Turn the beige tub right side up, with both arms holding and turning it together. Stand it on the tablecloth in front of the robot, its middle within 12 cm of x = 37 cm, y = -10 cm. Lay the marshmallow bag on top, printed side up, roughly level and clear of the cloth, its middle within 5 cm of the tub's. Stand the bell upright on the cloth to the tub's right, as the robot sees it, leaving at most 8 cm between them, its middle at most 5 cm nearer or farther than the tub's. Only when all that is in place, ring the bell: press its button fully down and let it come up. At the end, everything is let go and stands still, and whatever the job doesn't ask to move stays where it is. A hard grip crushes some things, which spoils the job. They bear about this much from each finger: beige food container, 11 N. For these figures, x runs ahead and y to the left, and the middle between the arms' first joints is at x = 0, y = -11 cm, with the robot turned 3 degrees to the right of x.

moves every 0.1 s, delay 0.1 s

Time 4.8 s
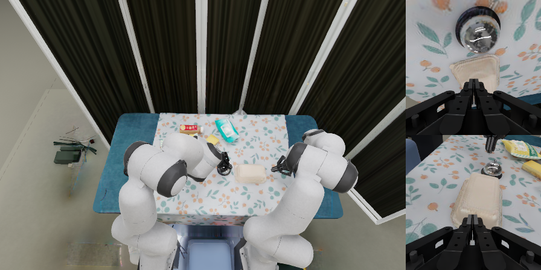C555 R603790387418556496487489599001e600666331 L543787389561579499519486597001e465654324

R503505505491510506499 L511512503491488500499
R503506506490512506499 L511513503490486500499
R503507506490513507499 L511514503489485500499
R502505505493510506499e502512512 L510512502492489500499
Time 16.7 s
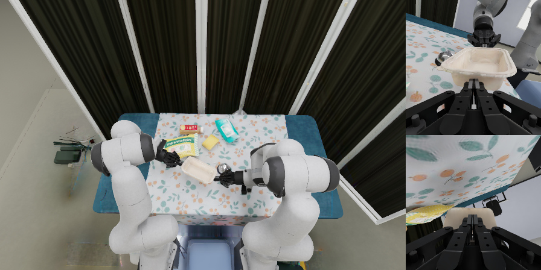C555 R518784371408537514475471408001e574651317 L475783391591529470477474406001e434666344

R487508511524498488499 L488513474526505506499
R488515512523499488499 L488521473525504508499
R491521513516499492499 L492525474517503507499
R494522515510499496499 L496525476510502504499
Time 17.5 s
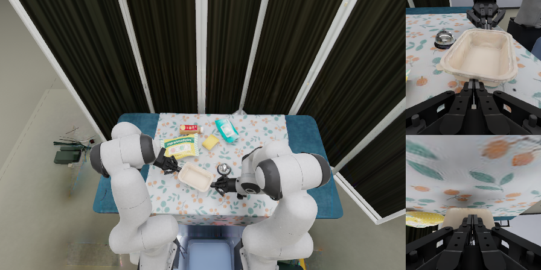C555 R514797366416550520475497403001e570652320 L471797387586546476473499404001e435665343

R497512529503501503499 L500513489
R498510529504502503499 L500511491
R498509529504502504499 L500510492
R497509529504502504499 L501510493
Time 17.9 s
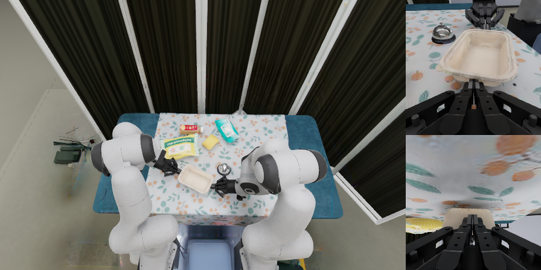C555 R514801366416550519475497403001e570655325 L471801386585546476474498404001e434667345

R497509529504502504499 L501510493
R497507529504502504499 L501508493
R497504528504502504499 L501505493
R497502528504502504499 L500503493
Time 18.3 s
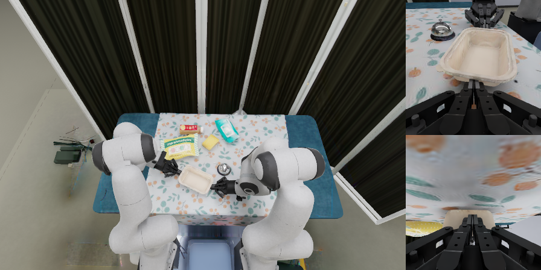C555 R514803366416550519475496403001e570657327 L471803386585546476474498404001e434668346

R497500528504502504499 L500501494
R497499528504502504499 L500501494
R498499528504502504499 L500500494
R497499525504501504499 L500500493
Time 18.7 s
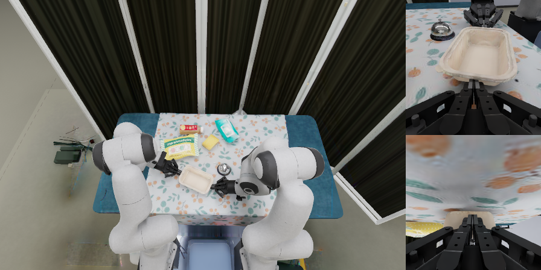C555 R515803367416550520475497403001e571657328 L471803386586546476473500404001e434668347

R495499519503501504499 L500500493
R495498511502500503499 L501499493
R495498504 L503499494
R496497499 L505498495
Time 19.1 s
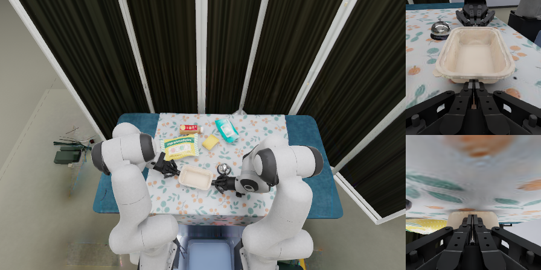C555 R515804374415547523473499404001e572659331 L470804385586545477474500403001e433669347

R496497497 L505498497
R496496497 L505498497
R496496497 L505498497
R496496497 L505498497
R496496497 L505498497
R496496497 L505498497
R496496497 L505498497
R496496497 L505498497
R500497496 L501498498
R504497495 L498499499
R512497493 L489499501
R521497491 L481499503
R529496488 L473497506
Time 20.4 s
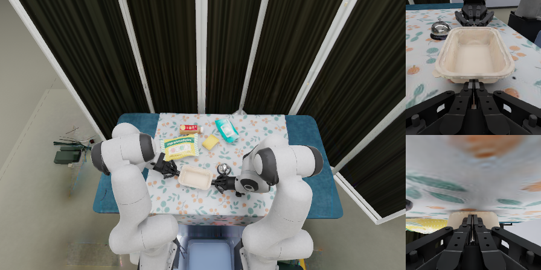C555 R515804374415546523473499404001e572660332 L469804385586545477475500403001e433669347

R537496485 L466496509
R535491485504493497499 L466490510499502504499
R529485486509487495499 L470486510498503508499
R522479490513482494499 L475482509496503511499
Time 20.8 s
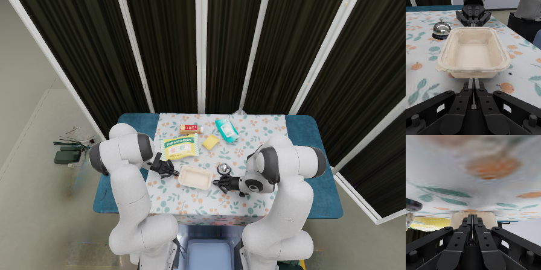C555 R520803373414545522476502403001e574660331 L464803386587544478475500403001e431669346

R518474493515480493499 L479476509494503513499
R515473498517479492499 L479473510494502514499
R515473501518479492499 L479472511495502515499
R514476503518479492499 L479473511495502516499
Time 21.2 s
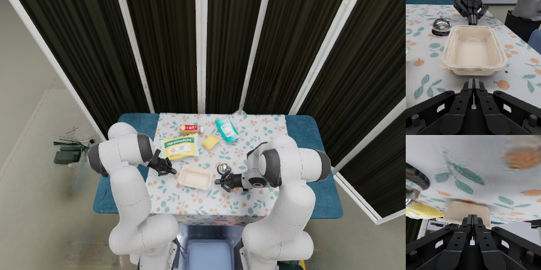C555 R521798372412546512496518402001e575657327 L462800387583549475474495404001e432666344

R513479504517479492499 L478475511495501516499
R511481506517478492540 L478477513495501517540
R509482507517478492540 L477479514496500517540
R508483510517478492540 L477480515497500517540
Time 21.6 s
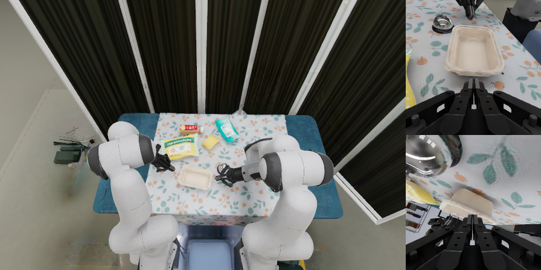C555 R522792376413549501520537409014e574654323 L459794390577557471474487404015e435662339

R507484511518478492537 L477481515497500517536
R506485513518478492525 L476481516497499517523
R506485514518479492514 L476482517498499517511
R506486516518479492500 L476482518498499517500
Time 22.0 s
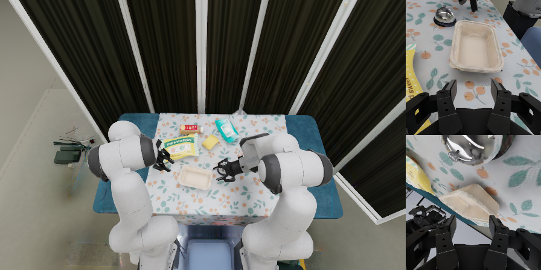C555 R520788380416553493538549422050e572654322 L457791392572563470475482405050e437660337

R505487517518478492500 L476482518498499517500
R505488519518478492500 L476483519499498517500
R505489521518478492500 L476483520499498517500
R504492522517479492500 L475484520500497517500
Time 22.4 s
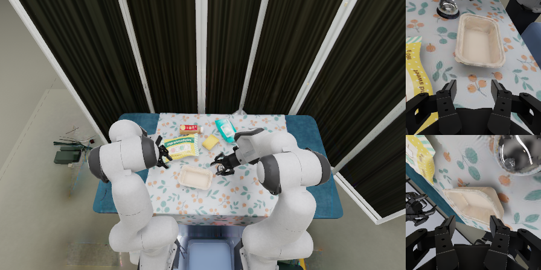C555 R517784387421559484557561445051e571654322 L453788396564570469478477405051e439658335

R504494524517479493500 L475484520500497517500
R503497525517478493500 L475484520500497517500
R503499527517478493500 L476485520500497517500
R503501529517478493500 L476485521501497516500
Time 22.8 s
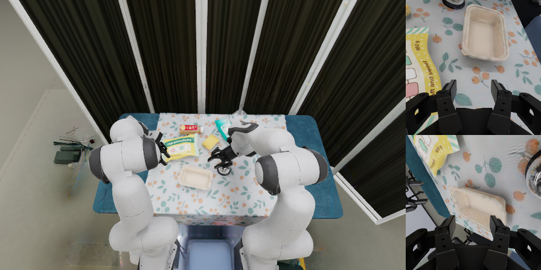C555 R515780392426564479567566467051e570654323 L451786400558576469482475405051e440657334

R503502530518478493500 L476486522501496516500
R503502531518478493500 L475486522502496516500
R503502532518479493500 L475486522502496516500
R503502534518479493500 L476487522503496516500
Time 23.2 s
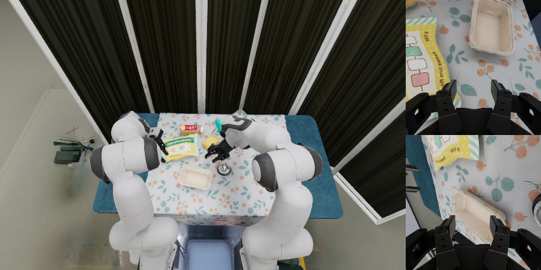C555 R512780399433570474573568495051e568657327 L448786404551581470486474405051e441657334

R502503535518479492500 L476487522503495516500
R502504536518479492500 L476487522503495516500
R502504536519479492500 L476487522503495515500
R502504537519478493500 L477487522504495515500
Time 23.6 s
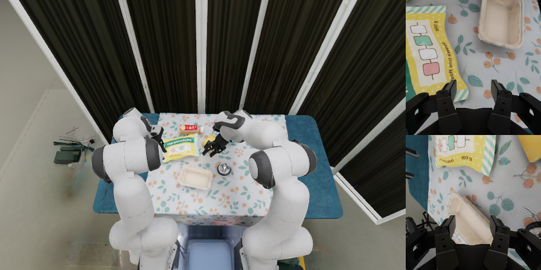C555 R508780407443577471573564526051e566660332 L445786409542587473492474404051e442657334

R502504537519478493500 L477488522504495515500
R503505537519478493500 L477489522504494515500
R503505538519479493500 L477490522505494514500
R502505537519479493500 L477490522505494514500
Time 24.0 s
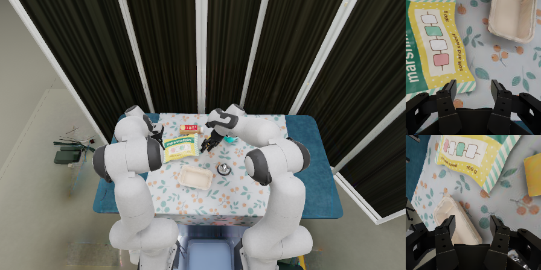C555 R505781415452583472565555552051e564664336 L442786413535591477497476403051e443657334

R502505537519479493500 L477491521505494514500
R502505536519478493500 L478492521505494514500
R503505536519478493500 L478494521506494513500
R503505535519478493500 L479495520506494513500
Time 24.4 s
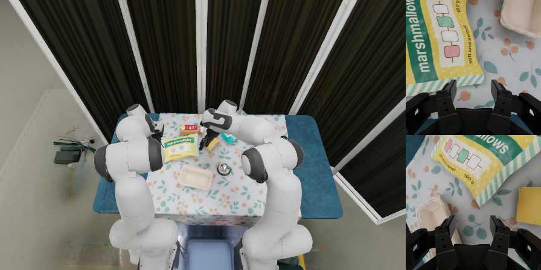C555 R503783421460588474554546571051e562667339 L440787416529594481502479402051e444657334

R503505535519478493500 L479497519506494513500
R503505534519478493500 L479499517506494513500
R503504533518478493500 L480501516507494513500
R504505532518478493500 L481502516507494512500
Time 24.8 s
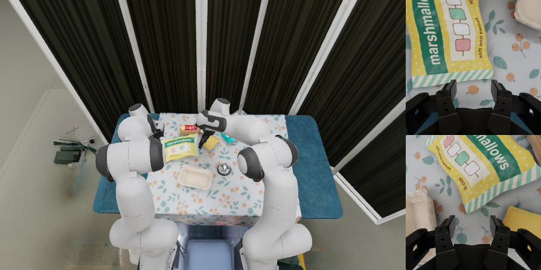C555 R501786427470593479533531589051e559671342 L438788420522597487507485401051e445657334

R504504531518479493500 L481502515507494512500
R506502527515485494500 L483499513505495510500
R507501524514487494500 L484498513505495509500
R508500523514487494500 L484497513506495509500
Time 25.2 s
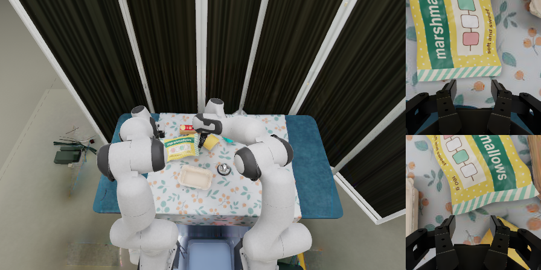C555 R499789431476596485516519597051e557673344 L436791422517598491511489401051e446657335

R508499523514486494500 L484497513506495509500
R508497520512490495500 L485496511505496508500
R508497520512490495500 L486496511505496508500
R508498520513489495500 L485497512506495508500
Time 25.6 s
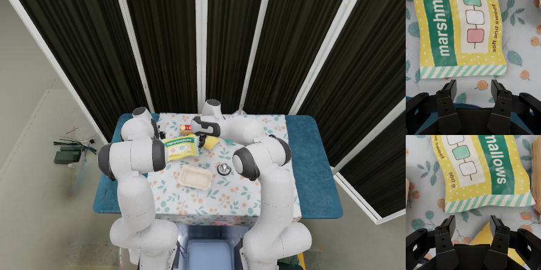C555 R499791433480597489504512599051e556674345 L435792423514599495513493401051e446657335

R508499520514487494500 L485498512506495508500
R508498518512490495500 L486497511505495507500
R508496515509494496500 L487495510504496507500
R510493514508498497500 L488492510503497506500
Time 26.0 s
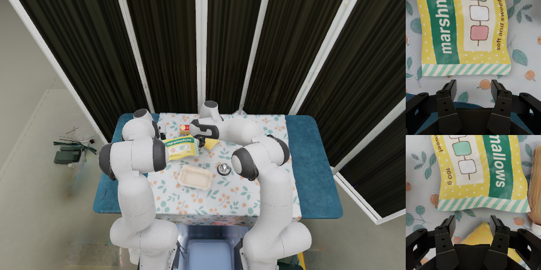C555 R498793435483598493494506600051e555675345 L435794423512599498515496401051e447658335

R511491514507499497500 L488491510503497506500
R511490514507500497500 L488491510503497505500
R511491514507500497500 L488491510503497505500
R510491511505501498500 L490491509503498504500
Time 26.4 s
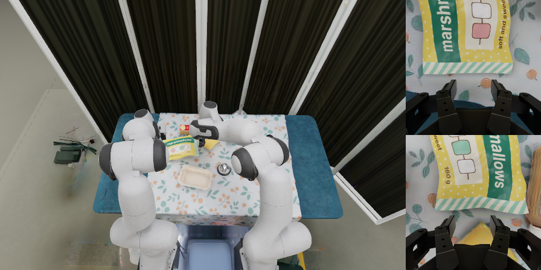C555 R499793437485599496491503600051e555675345 L433793424509600499517498401051e447658335

R509492506503501498500 L494492506502499502500
R506493502 L498493504
R503495499 L500495502
R501498497 L501496501
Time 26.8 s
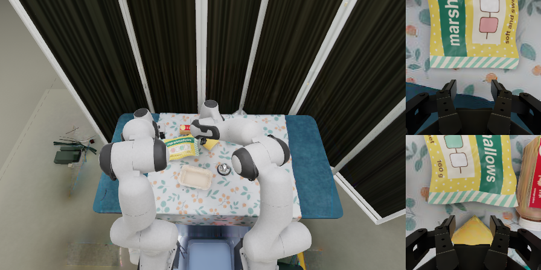C555 R501791439486599499491500600051e555675345 L432792426507600501518500402051e447658335

R501500495 L501497499
R501502495 L501498499
R500502496 L501499498
R500501498 L501500498
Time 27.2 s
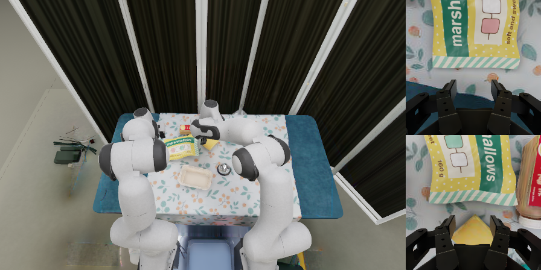C555 R501791438486599499492500600051e555674344 L432792427507600502518500402051e447657335

L501500497
L501500497
L501500497
L501500498
hold
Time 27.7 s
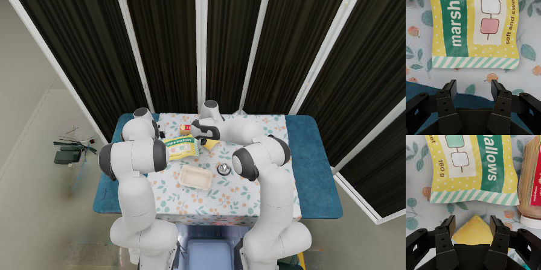C555 R501791438486599499492500600051e555674344 L432792426507600501518500402051e447657335

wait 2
R497512501 L499512499500499500500
R496522503500498500500 L498522498500498500500
R495530504 L497530498
R493533507 L496534501501497500500
